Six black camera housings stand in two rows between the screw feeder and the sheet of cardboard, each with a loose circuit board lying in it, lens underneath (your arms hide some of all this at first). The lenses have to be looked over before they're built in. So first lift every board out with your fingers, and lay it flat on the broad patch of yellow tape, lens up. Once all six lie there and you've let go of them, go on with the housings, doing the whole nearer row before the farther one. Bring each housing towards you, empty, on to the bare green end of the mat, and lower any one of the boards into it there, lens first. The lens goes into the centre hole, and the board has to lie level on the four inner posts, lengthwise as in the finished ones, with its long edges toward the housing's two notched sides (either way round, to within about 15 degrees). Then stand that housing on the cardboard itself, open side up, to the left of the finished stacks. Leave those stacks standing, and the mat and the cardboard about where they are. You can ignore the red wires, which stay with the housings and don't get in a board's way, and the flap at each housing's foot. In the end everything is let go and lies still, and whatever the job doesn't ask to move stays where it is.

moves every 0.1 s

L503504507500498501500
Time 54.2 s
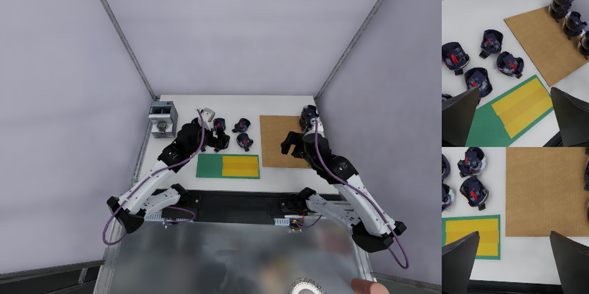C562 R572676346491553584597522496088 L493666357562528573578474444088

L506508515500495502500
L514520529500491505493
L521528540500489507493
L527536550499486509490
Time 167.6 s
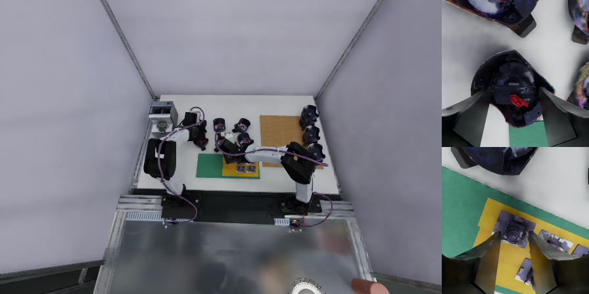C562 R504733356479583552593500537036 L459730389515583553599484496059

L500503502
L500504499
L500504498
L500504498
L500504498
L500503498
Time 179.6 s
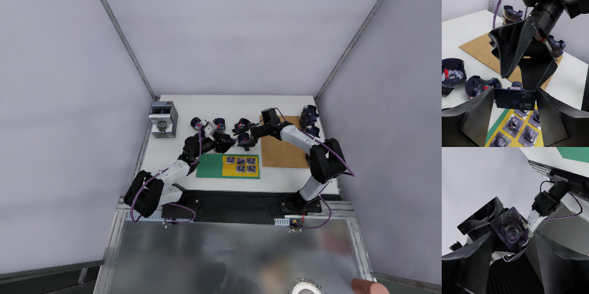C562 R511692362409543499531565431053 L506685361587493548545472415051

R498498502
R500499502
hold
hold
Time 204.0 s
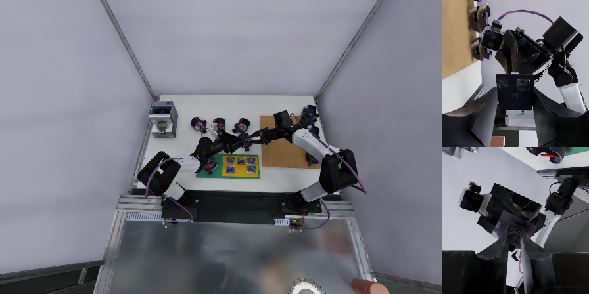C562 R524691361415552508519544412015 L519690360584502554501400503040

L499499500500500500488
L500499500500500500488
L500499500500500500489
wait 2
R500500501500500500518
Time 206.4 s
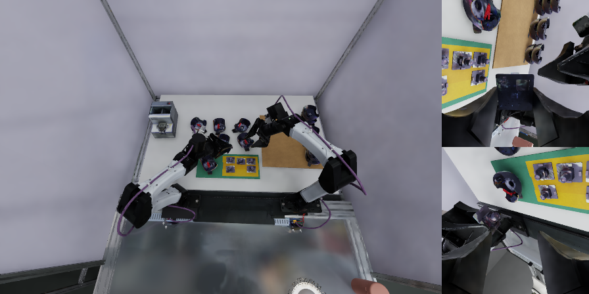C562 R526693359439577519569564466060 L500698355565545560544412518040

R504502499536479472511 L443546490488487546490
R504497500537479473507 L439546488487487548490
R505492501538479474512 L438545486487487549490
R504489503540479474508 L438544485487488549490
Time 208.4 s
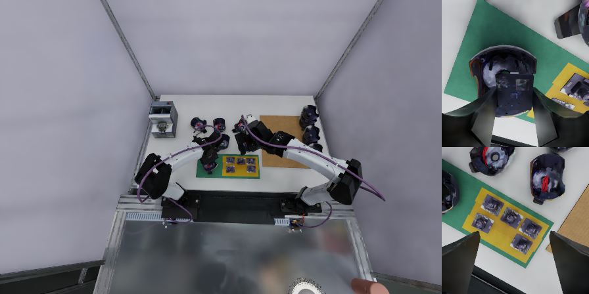C562 R524693356464573558588507547087 L475728351489592537587491548040

R501502500 L490504496498500507490
L492502497499500505490
L495501499
L498500499
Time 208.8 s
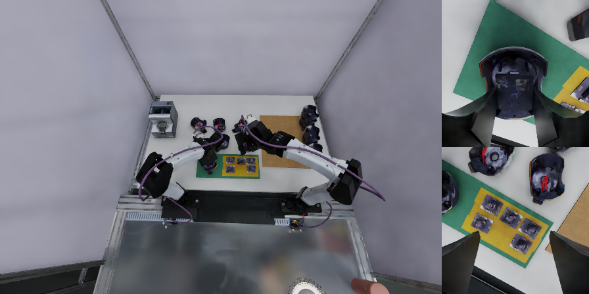C562 R524693356464573558588506547087 L473729350484592536588497548040

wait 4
L500503499499500500490
L500506499498501502490
L500508498498501502490
L500508498497501503490
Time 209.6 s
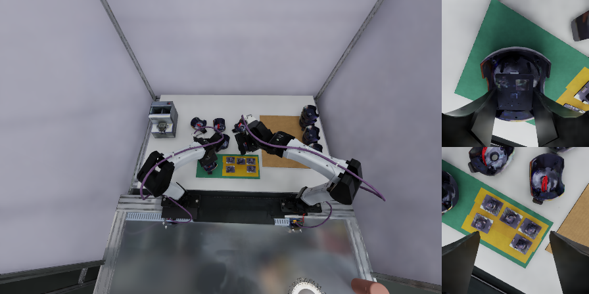C562 R524693356464573558588506547087 L473730349482592535588499547040

L500505499
L500503500
hold
hold
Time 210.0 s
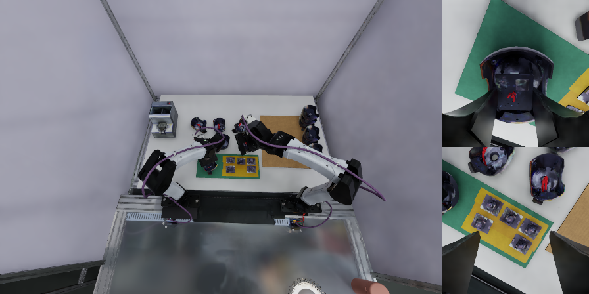C562 R524693356464573558588506547087 L473731349481592533588501547040

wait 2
L501503501499500501490
L501507502498500502490
L501508502497500503490
L501508501497500502490
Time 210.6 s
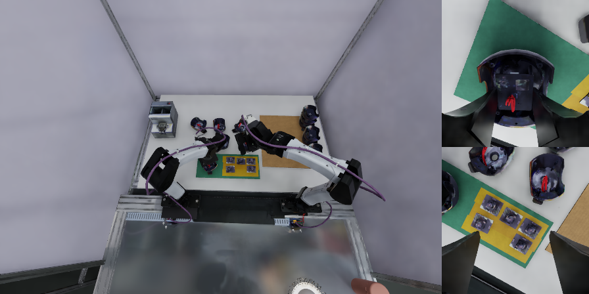C562 R524693356464573558588506547087 L473733349479593531588504547040

L501504501
hold
hold
hold
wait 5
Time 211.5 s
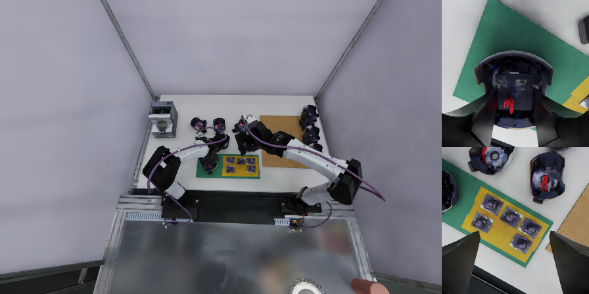C562 R524693356464573558588506547087 L473733349479593531588505547040

L500501500500500500514
L500501499500500500511
L500501499500500500509
hold
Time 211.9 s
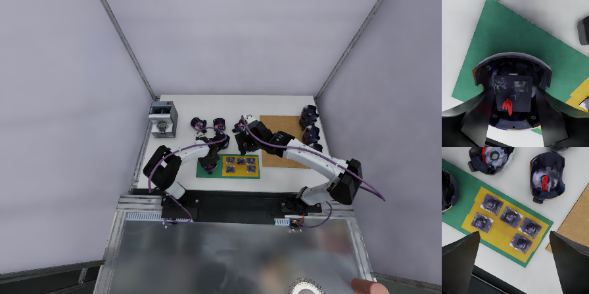C562 R524693356464573558588506547087 L474734350479593531588505547051

L499499499
L499499498
L499499498
L499499499
L498492498503500498500
L498485498506500495500
L497473496509500492500
L496464495511500490500
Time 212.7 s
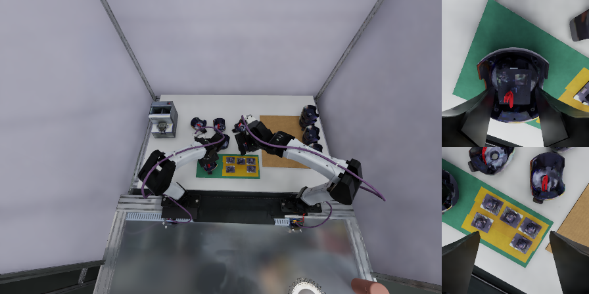C562 R524693356464573558588506547087 L474729350484592537588497547051

R492503501501500501500 L493457496507501494500
R485506501 L490454495501502498500
R468515499 L474460506495505502505
R452522498502502502500 L461462519493507502505
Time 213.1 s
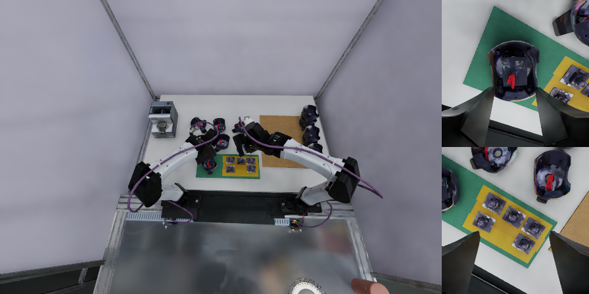C562 R520697354464575556587506549087 L470716351488590541588491546053

R437527498503502503500 L444466527491509502510
R429526500504504504500 L437469527490512503506
R424521503505505506500 L439468530489516502511
R422517505506506507500 L441470533488518502507
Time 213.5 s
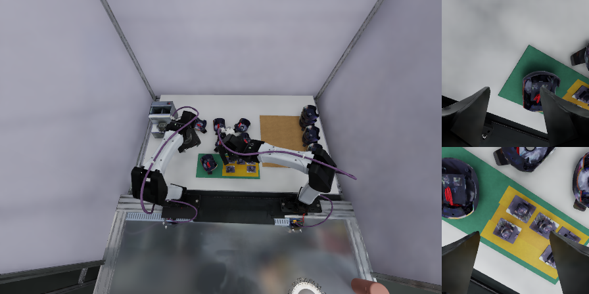C562 R501711350466578553586503551087 L449706362485593534588497547064

R425516504506506507500 L460472542489521500516
R430517503505505507500 L477473549490522498511
R441514503505505506500 L498476547493521496514
R450510503505505506500 L509481541495518495507
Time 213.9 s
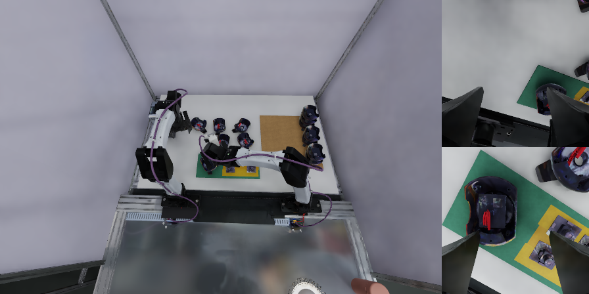C562 R482721348465577553586504551087 L439698378489595529594501534081

R462503505505505505500 L511488526496513495508
R469498505505504505500 L509490517497509495500
R478494506504504505500 L507493510498506496500
R484494505504504504500 L506495507499504496500
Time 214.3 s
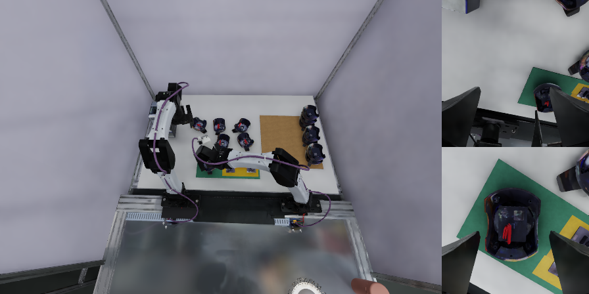C562 R474723348465576554587505550087 L441695384493596527597500526086

R489493505504503504500 L505497505500503497500
R491493504504503503500 L504497504500502497500
R492493504504503503500 L504497504501502497500
R492493504504503503500 L504497505501502497500
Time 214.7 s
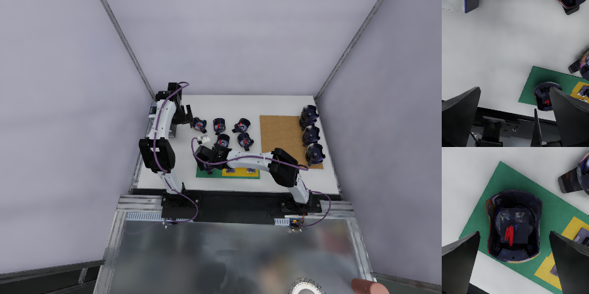C562 R474723348465576555587505549087 L441695384493596526597500525086

R492493504504503503500 L504498505501502497500
R492493504503502503500 L504498505501502497500
R493494503503502503500 L503498505
R495495503502501502500 L502499503
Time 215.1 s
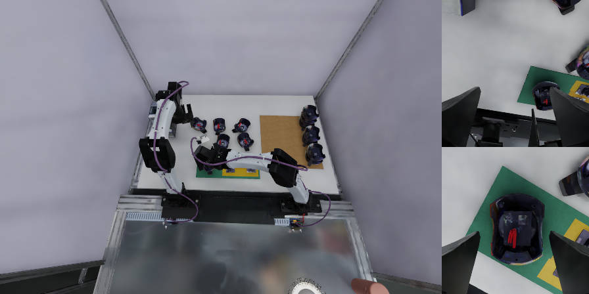C562 R472722349464574557588506548087 L442695385496596527597498524086

R497497502 L501499502
R499499501
hold
hold
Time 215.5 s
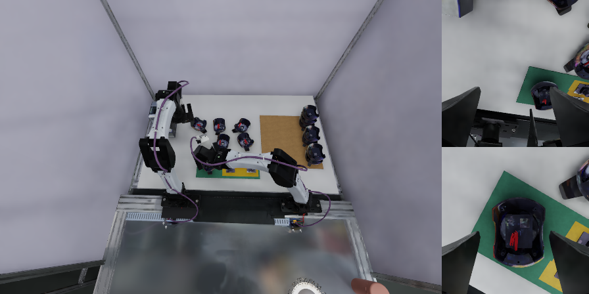C562 R471721349464573558588506547087 L442695385497596527597497523086

R501502499
R501502499
hold
hold
R501502499
hold
R501502499
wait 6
R503509498499500498500
R505517497499499496500
R505526497498499494500
R505533497498499493500
R504534498498500493500
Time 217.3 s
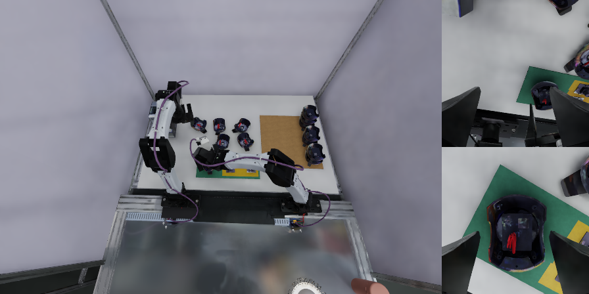C562 R472727349467575557588503547087 L442695385497596527597497523086

R503531498498500493500
R501521499498500495500
R500512499
R498502500
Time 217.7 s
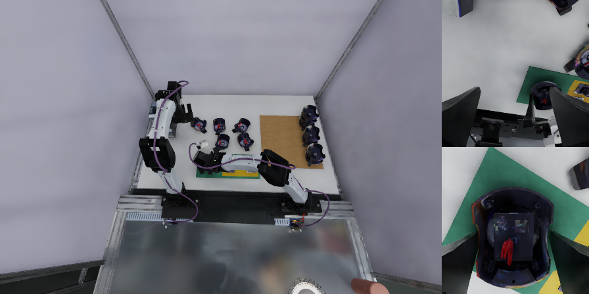C562 R474736348472579555588498547087 L442695385497596527597497523086

R497495501
R497493501
R497493501
R497493501
R497493501
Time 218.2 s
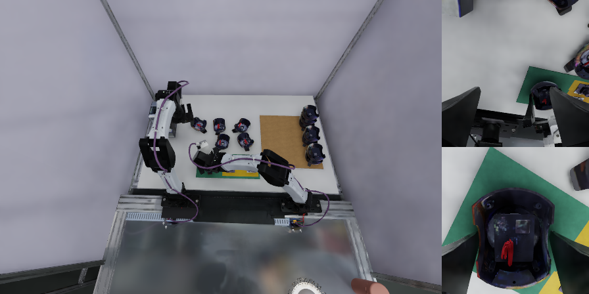C562 R473736348471578555588499547087 L442695385497596527597497523086

R498494500
R500496500
R501499499
R502499499
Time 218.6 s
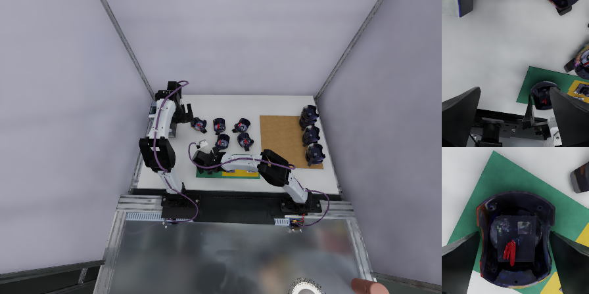C562 R473735349471578555588499547087 L442695385497596527597497523086

hold
hold
hold
hold
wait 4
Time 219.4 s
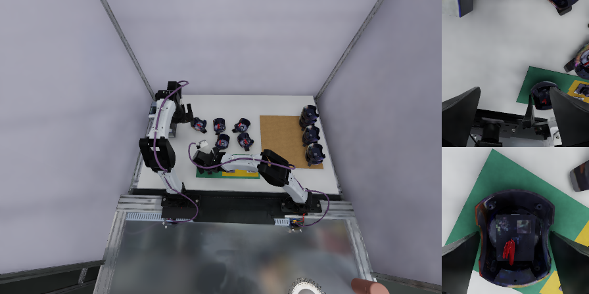C562 R473735348471578555588499547087 L442695385497596527597497523086

R500499500500500500477
R500498500500500500477
R500498500500500500483
R499498500500500501489
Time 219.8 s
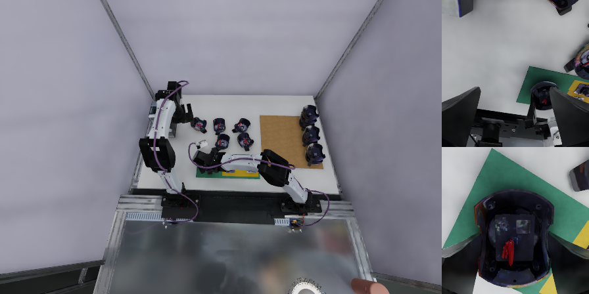C562 R473735348472578555588498547076 L442695385497596527597497523086

R499498500500500501489
R499498500500500501489
R499498500
hold
R501492500500500500490
R503484499500500499490
R504468499499500498490
R504452499
R502436502501500501490
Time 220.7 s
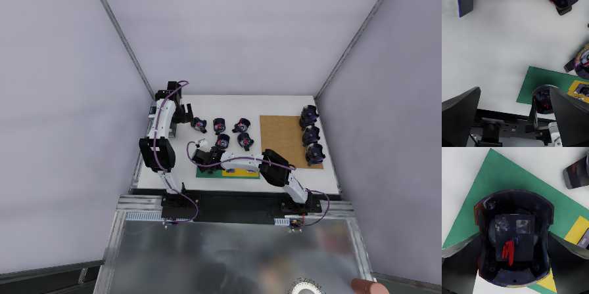C562 R473730348474580554588496547076 L442695385497596527597497523086

R504429505501500503490
R525445517501503503490
R546465530501505502490
R568487540500508500490
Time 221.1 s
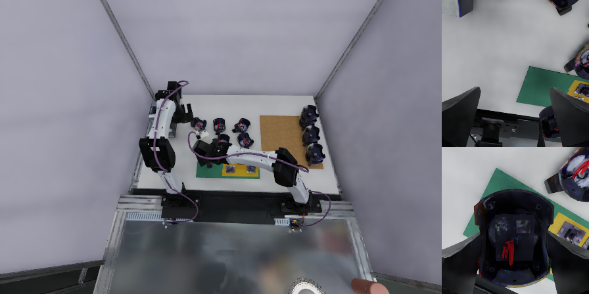C562 R478712351471578556589501546076 L442695385497596527597497523086

R580501550500509498490
R577505553501509499490 L507504501500502500500
R570504550501507501490 L514507502501504500500
R566502547502506502490 L531516503501508500500
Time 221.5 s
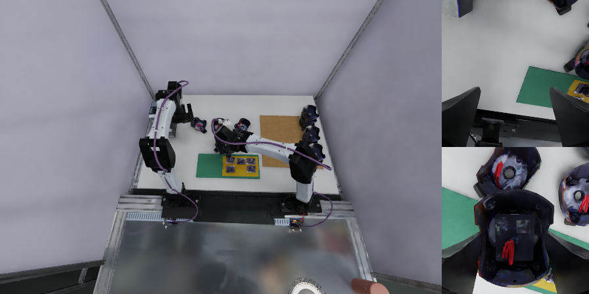C562 R504714366481579558594498533076 L443695385497596528597497522086

R565500546502506503490 L547525503502513500500
R566500547502506502490 L562536501501517500500
R567501547502506502490 L568542501500518500500
R568502547502505501490 L569543503501518500500
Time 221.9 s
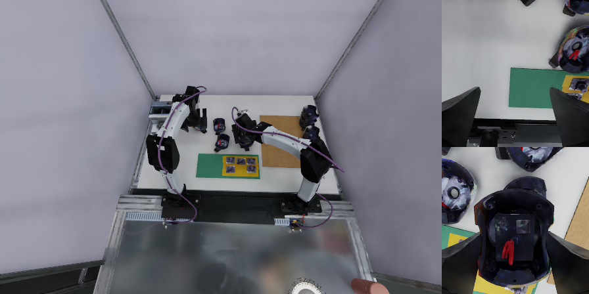C562 R526713380487579559597500523076 L461703385503596527600496503086

R569504545502505501490 L570544504501518500500
R569504545502504501490 L566543502501517500500
R568503544502504501490 L563540501501516500500
R568503544502504501490 L552535500501513500500
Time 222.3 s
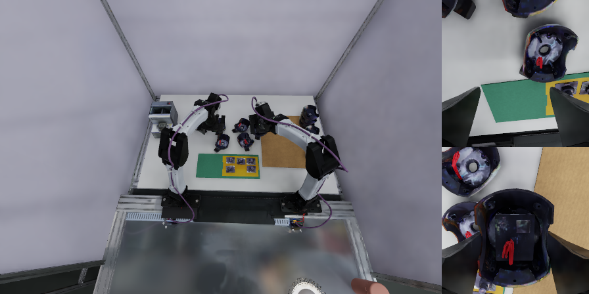C562 R548714393493580560599500512076 L482714385508596526598497483086

R568504545502504500490 L543530500501511500500
R568505547502505500490 L531522500501508499500
R567506551502505500490 L523514502502506499500
R565507553502505500490 L516508502502504499500
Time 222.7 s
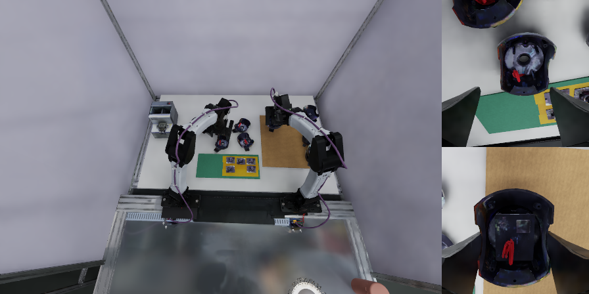C562 R570713406499579561600500502076 L490721385509597524597497475086

R565509552502504500490 L513505502502503499500
R553517544503503500490 L510503502502503499500
R542525537503501500490 L508501502502502499500
R524537524 L507500502502502499500
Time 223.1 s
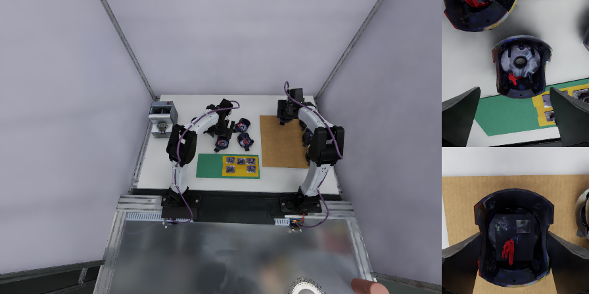C562 R588716417504578562600500494076 L492722385509597524597497474086

R512543519504498500490 L507500502
R503540514504497500490 L507500502
R503540508503498500490 L506500502
R503534505 L504500502
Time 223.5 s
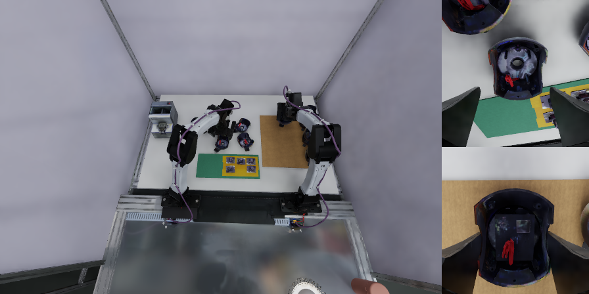C562 R588724419503577564600500495076 L493722385510596525596497473086

R503530504 L501500502
R503524504 L500500501
R503520504
R503519504
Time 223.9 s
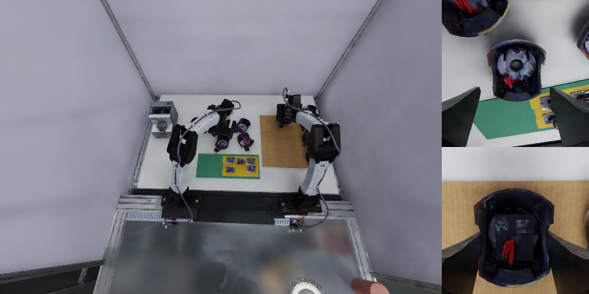C562 R588726419503576565600500495076 L493722385511596525596497472086

R503520502
R503525501497498500490
R503531501496498500490
R503531500495499500490
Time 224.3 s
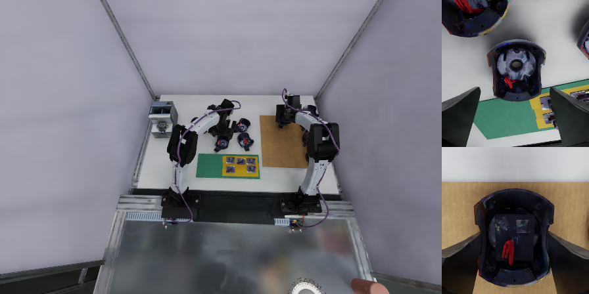C562 R588729420503577564600500496076 L493722385511596525596497472086

R504525500496499500490
R504516501
R504510502
R504508502
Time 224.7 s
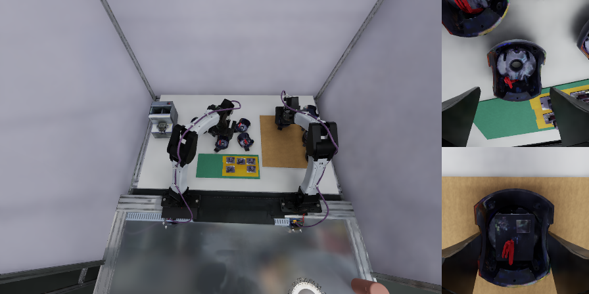C562 R588732419503578562600500496076 L493722385511596525596497472086

R504508502
R504508502
R504508502
R503507501
R502504500
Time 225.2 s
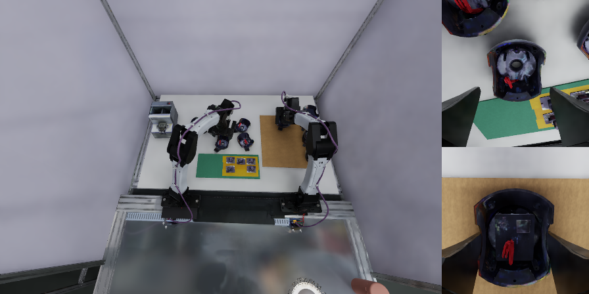C562 R589734420503579562600500496076 L493722385511596525596497472086

hold
hold
hold
hold
hold
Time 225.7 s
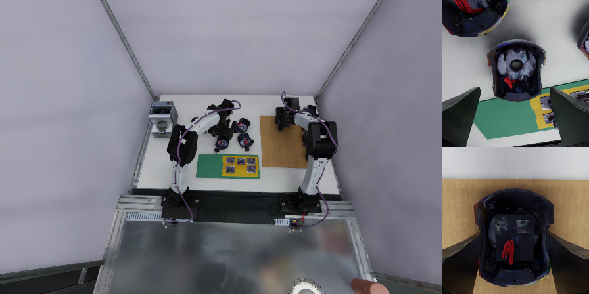C562 R589735420502578562600500497076 L493722385511596525596497472086

R500500498500500500514 L501502502504499499500
R500499499500500500513 L503504504507499498500
R500499500500500500512 L504511502509499497500
R500498500 L503514498510499498500
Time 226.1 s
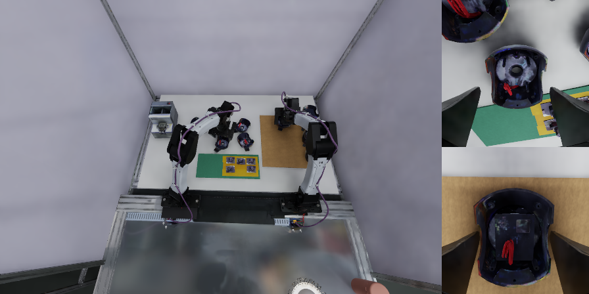C562 R589735420502579562600500497087 L493727385511596527596497472086

R500498500 L502513498508499499500
R500498500 L503509501506499499500
R500498500 L503502506505498499500
R500498500 L501502505503498500500
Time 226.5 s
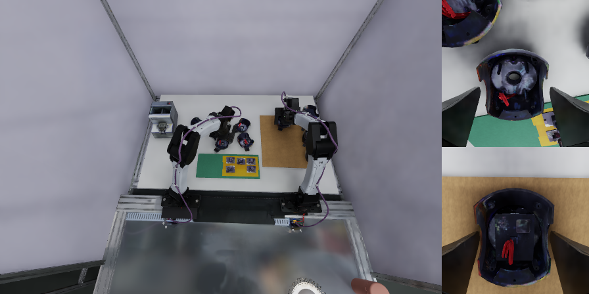C562 R589735420502579562600500497087 L494731385511595529596498471086

R500498500 L499502501
R500498500 L499503500
R500498500 L499502500
R500498500 L499503500
R500498500 L499502500
R500498500 L499502500
R500498500 L499507500
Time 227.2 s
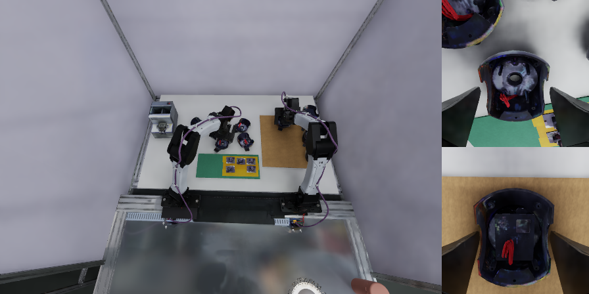C562 R589735420502579562600500497087 L494731385511595530596499471086

R500498500 L499511499499498501500
R500498500 L499514498497499502500
L498516497496499502500
L498513497496499502500
